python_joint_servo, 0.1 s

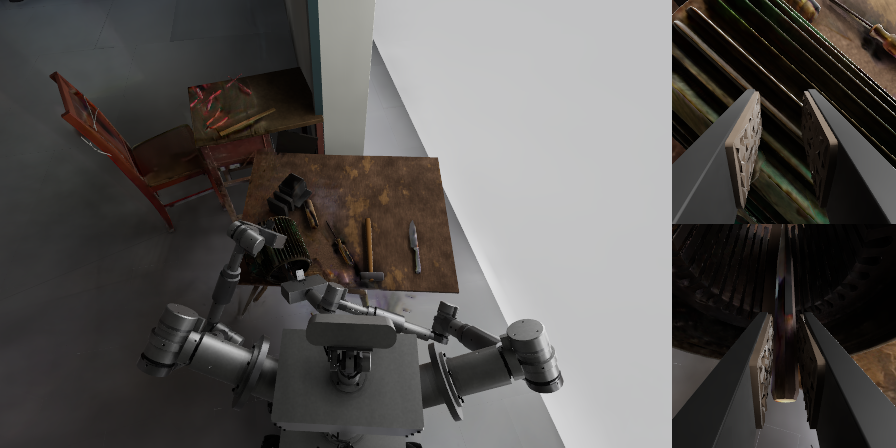R joints 143 -119 -133 -74 -7 60 66, 387 216 76, 66 51 -55, 42 -86 -28, 12. L joints 57 110 -85 -117 -4 111 -11, 482 278 204, 48 -18 -86, -36 -93 0, 21. Camera -196 13 1288, 57 3 -82, 4 -100 -1
right.servo_j([2.489, -2.069, -2.329, -1.285, -0.127, 1.052, 1.157])
right.gripper.move(0.012)
left.servo_j([0.987, 1.915, -1.480, -2.044, -0.076, 1.942, -0.198])
left.gripper.move(0.021)

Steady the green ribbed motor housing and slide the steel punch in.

right.servo_j([2.510, -2.065, -2.335, -1.271, -0.115, 1.052, 1.165])
right.gripper.move(0.000)
